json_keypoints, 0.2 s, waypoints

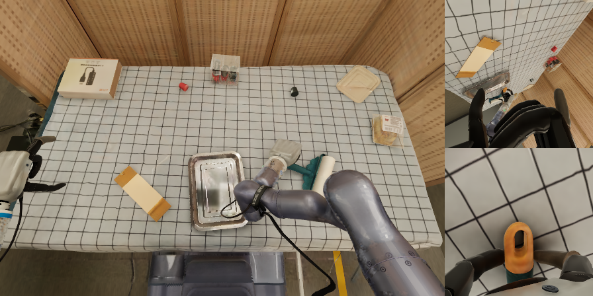R 424 -192 12, 1 -1 -100, 92 -40 1, 28, tips -2 96 115, -16 121 140, -25 79 102, -36 78 79, -53 79 71. L 319 424 199, 47 -66 -58, 86 19 48, 101, tips 44 65 135, 55 155 135, 54 77 86, 61 79 67, 72 81 52. Camera 153 11 732, 40 0 -92, 4 -100 2
{"right": {"points": [423.2, -190.5, 132.1, 401.9, -182.6, 11.8, 445.7, -201.9, 12.3], "thumb": [-2.0, 95.9, 115.4], "index": [-15.6, 120.7, 140.0], "middle": [-25.4, 78.7, 102.2], "ring": [-36.2, 78.3, 78.6], "little": [-52.6, 78.7, 71.1]}, "left": {"points": [262.5, 504.1, 268.5, 371.0, 435.8, 228.3, 267.5, 412.9, 170.0], "thumb": [44.5, 65.5, 135.3], "index": [55.3, 155.2, 135.5], "middle": [53.7, 76.6, 85.9], "ring": [60.8, 79.1, 67.3], "little": [71.6, 81.3, 51.9]}}

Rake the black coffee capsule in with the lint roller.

{"right": {"points": [428.2, -179.0, 162.9, 405.0, -189.1, 44.0, 440.6, -204.3, 44.6], "thumb": [-2.2, 95.5, 116.1], "index": [-15.6, 121.2, 140.1]}}
